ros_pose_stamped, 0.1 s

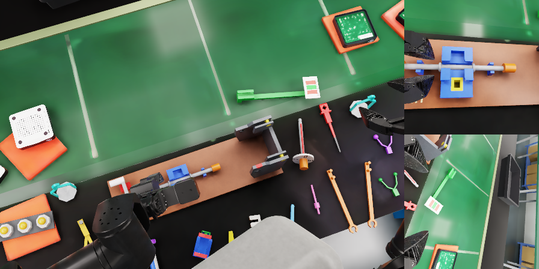R 377 -444 242, 76 32 -57, 37 -93 -4, 92. L 369 72 32, 29 -26 -92, -95 -1 -30, 26. Camera 153 38 1142, 28 -9 -96, -32 -95 0
right_pose: {position: {x: 0.3770, y: -0.4439, z: 0.2423}, orientation: {x: -0.871, y: -0.156, z: -0.454, w: 0.102}}
right_gripper: {position: 0.0924}
left_pose: {position: {x: 0.3694, y: 0.0718, z: 0.0325}, orientation: {x: -0.682, y: 0.703, z: -0.200, w: 0.015}}
left_gripper: {position: 0.0259}

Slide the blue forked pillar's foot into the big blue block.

left_pose: {position: {x: 0.3659, y: 0.0758, z: 0.0441}, orientation: {x: -0.682, y: 0.703, z: -0.200, w: 0.015}}
